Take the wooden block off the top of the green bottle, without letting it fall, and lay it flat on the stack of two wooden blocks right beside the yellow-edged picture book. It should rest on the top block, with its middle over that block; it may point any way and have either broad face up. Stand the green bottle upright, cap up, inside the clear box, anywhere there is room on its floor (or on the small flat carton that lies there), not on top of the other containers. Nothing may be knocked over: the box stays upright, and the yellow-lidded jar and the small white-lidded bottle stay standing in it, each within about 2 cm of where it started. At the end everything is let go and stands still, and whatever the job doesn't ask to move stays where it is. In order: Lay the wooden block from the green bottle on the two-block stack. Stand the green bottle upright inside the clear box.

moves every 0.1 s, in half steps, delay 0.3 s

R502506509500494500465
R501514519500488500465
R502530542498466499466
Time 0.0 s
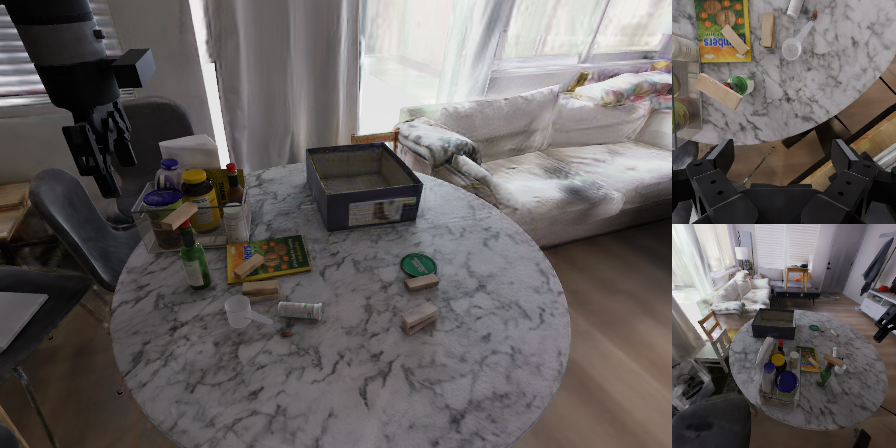C535 R424562362501600503523502403085

R502544557498448499480
R501554567498428501495
R501554565498424501500
R499552565496420501500
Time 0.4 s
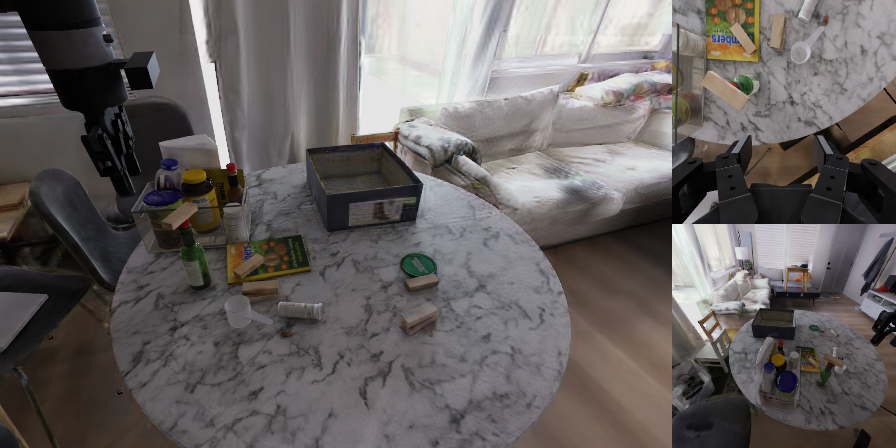C535 R424566368501600502540502408050

R502550563496422501500
R501552565498426501500
R503552568498430501500
R501542552498452499500
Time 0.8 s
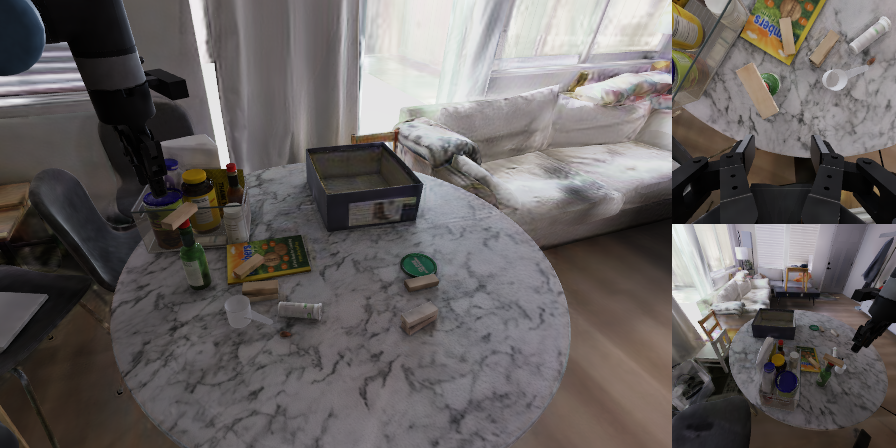C535 R425575380500600501578500438050

R499528537498470499500
R500514515500490500500
R498508506
hold
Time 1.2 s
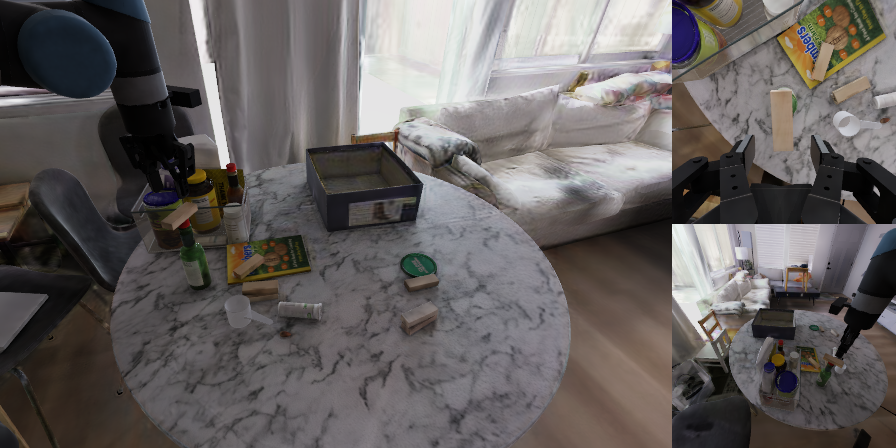C535 R426582390500600500594500467050

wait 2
R498514499
R498524499
R497544497
R497556497498502501500
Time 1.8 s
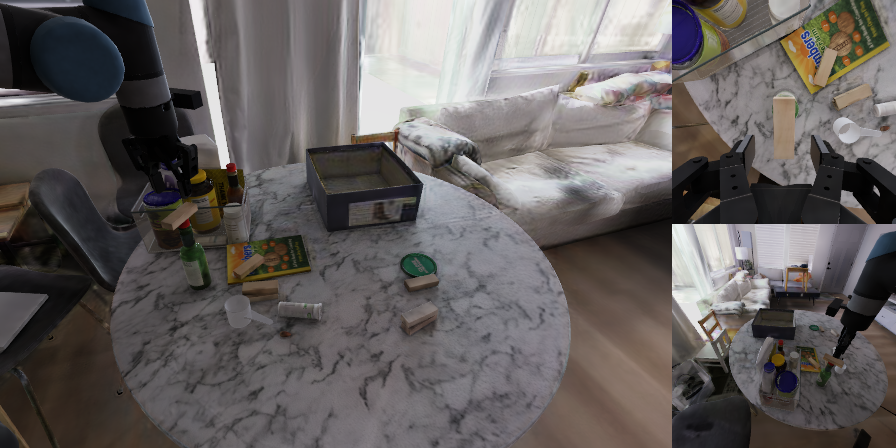C535 R426583391500600500595500469050

R497552497
R499538498
R499518498
R501510498
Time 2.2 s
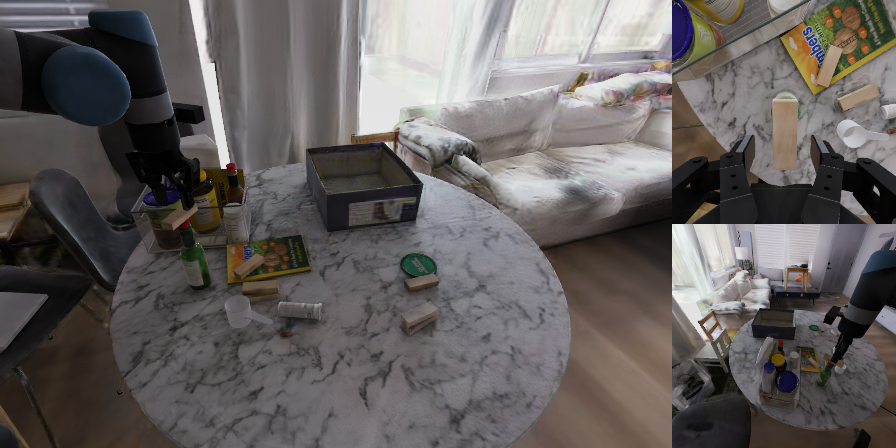C535 R425592391500600500595500468050

hold
hold
hold
hold
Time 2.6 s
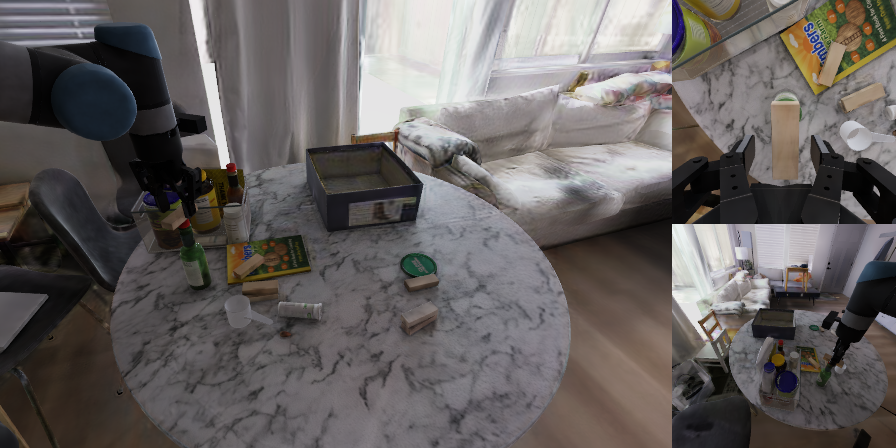C535 R425594390500600499595500468050

R500502500500500500460
R500500500500500500460
R500500500500500500460
R500500500500500500466
R500498500500500500477
R500498500500500500477
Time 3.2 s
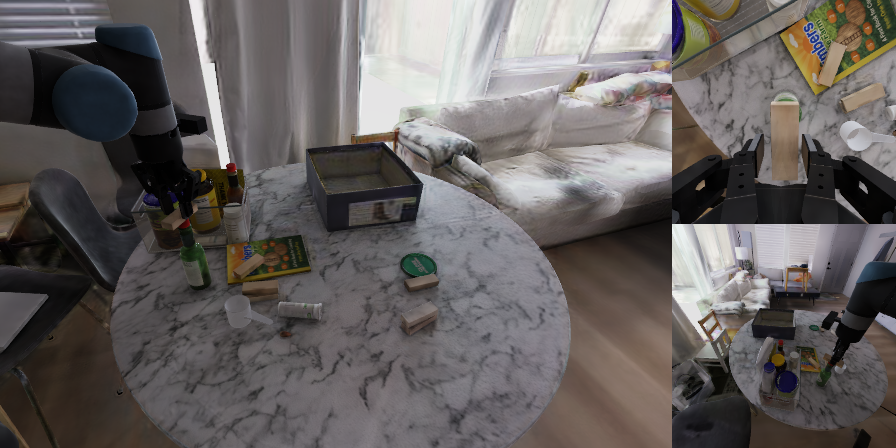C535 R425594390500600499595500468023

R501484498500500500477
R502470499
R529460494500514500490
R557460490501528498490
